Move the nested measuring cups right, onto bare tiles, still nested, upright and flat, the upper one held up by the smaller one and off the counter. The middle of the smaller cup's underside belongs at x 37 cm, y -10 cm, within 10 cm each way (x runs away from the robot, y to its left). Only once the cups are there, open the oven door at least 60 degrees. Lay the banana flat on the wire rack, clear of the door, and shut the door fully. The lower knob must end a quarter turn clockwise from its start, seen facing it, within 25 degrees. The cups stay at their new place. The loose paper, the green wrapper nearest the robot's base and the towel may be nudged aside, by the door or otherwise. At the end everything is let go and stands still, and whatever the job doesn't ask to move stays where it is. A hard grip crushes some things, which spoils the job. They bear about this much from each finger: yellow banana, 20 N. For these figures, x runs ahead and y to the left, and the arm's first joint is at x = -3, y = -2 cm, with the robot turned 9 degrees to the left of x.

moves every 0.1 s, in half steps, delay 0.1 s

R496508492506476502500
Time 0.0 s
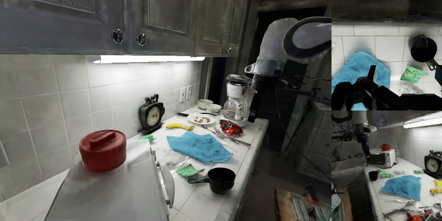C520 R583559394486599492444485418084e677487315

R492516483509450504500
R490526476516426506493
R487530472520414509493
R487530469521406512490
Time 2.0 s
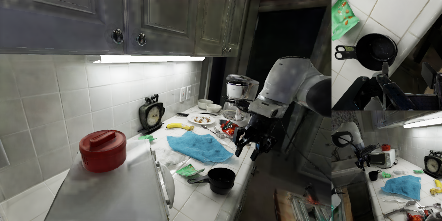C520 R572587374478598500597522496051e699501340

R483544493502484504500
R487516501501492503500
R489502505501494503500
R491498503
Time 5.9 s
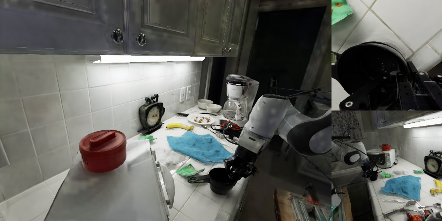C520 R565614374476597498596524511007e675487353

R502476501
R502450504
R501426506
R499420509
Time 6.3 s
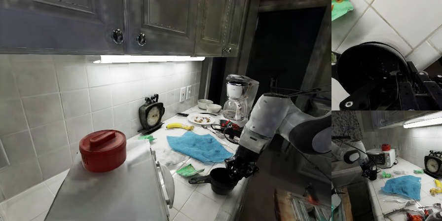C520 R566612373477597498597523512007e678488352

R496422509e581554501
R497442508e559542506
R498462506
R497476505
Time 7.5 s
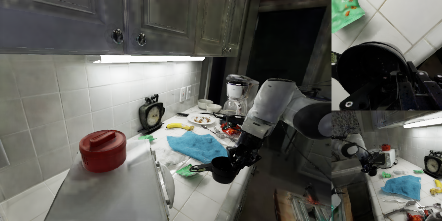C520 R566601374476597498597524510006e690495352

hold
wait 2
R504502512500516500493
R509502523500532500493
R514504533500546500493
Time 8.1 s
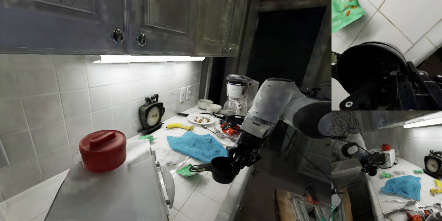C520 R565601374476597498597524505006e690495351

R517506543503554499493
R519508544503556499493
R516512544503558499493e476474460
R515514542502558501493
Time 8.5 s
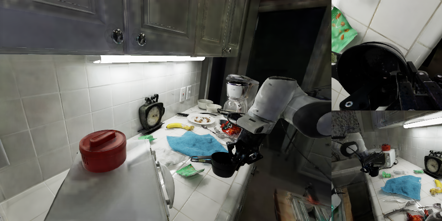C520 R568600379477597504595523478006e689494347

R515514542504558501493
R515516546506556502494
R516520547507556500493
R516538547506554499493
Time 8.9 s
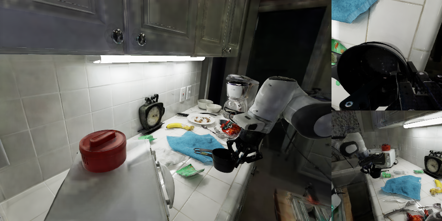C520 R570600384479597509585523452006e686490343

R516554544506552499493
R513568535506538499493
R510576524506526499493
R509570516504514498493e412462513
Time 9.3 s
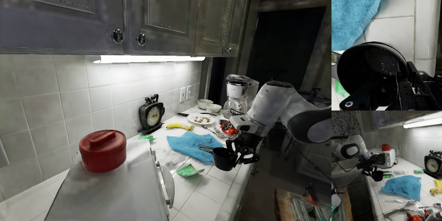C520 R571606389482597514572523435006e677485341

R508560510504506498494e424472516
R507542507
R502528504
R501516503501500503533
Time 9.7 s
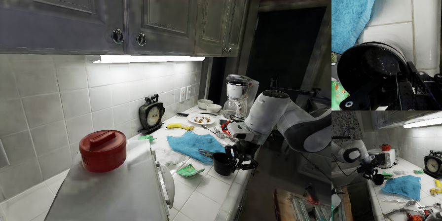C520 R572612390484597516571522433006e669482342

R499512502502500504534
R499510502502500504532
R501510503501500503523
R504512501499500502514
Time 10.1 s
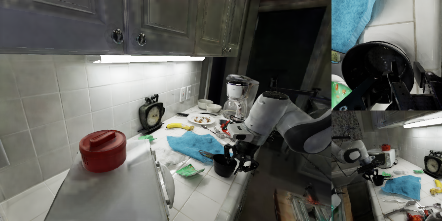C520 R572613390483597517570524433030e668482342

R504510498499500502505
R502506497
R501502496
hold
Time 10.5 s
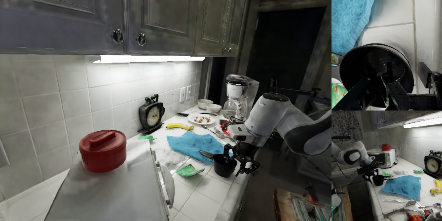C520 R572614390483597516570524433040e667481343

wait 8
R506468494
R511438488
R517406482
R521382476
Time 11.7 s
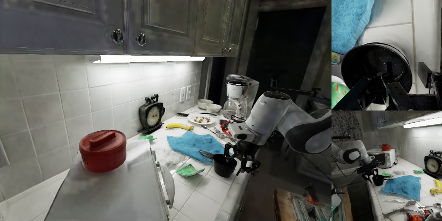C520 R573609390483597517570524432040e675485341

R504360462502496504500
R487346451504492508500
R441360434512486515500e583562502
R399382420515482520500e525522527
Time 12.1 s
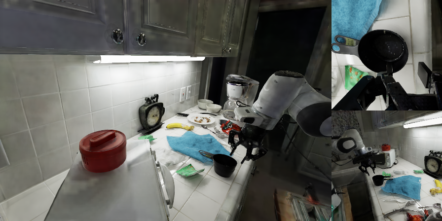C520 R571592386480596519569528433040e690493337

R370408410517480521500
R353426406517478518500
R342436406517474518500
R338444408517470518500
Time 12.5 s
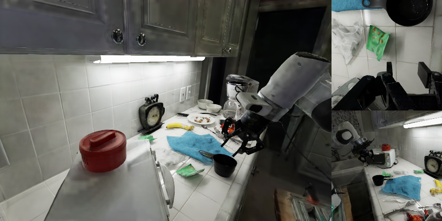C520 R553576372464590524571544444040e692495341

R334450406518462517507
R335454401518456517507
R337458395515450517510
R339460392515448517500
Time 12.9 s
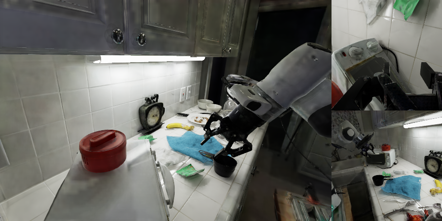C520 R528566355445581520573558465047e677486345

R359468405515450513508
R375474421515454510500
R411488453511470505500
R444496479509482501500
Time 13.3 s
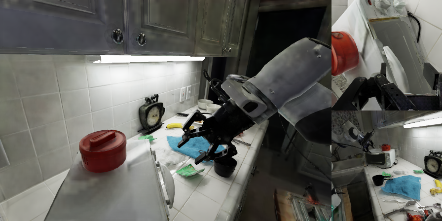C520 R513561342436576511574565483055e664481346

R467502495506490499500
R479502498504494498500
R484502499504494498500
R487502498504494498500
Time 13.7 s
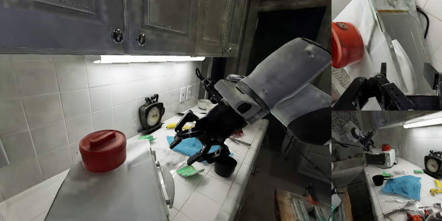C520 R509561340435575510574566487055e659480345

R488504497
R489504498
R494504498
hold
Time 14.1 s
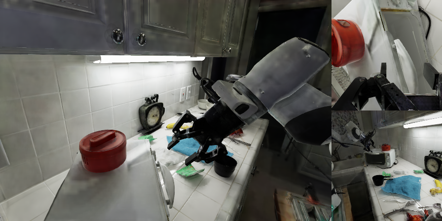C520 R508561340435576510575566490055e658479346

hold
hold
hold
hold
